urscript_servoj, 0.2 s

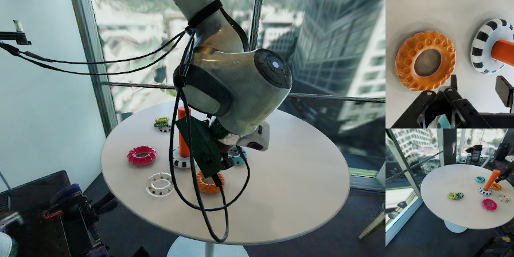R joints -15 21 -6 -125 50 130 -52, 532 -91 75, 15 53 -83, 8 83 55, 52. Camera 212 -419 417, 55 68 -48, 78 -63 1
servoj([-0.2608, 0.3705, -0.1082, -2.1811, 0.8781, 2.2756, -0.9004])
rq_move(102)

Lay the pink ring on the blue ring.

servoj([-0.1239, 0.1235, -0.0841, -2.4871, 0.7116, 2.4744, -0.9167])
rq_move(105)
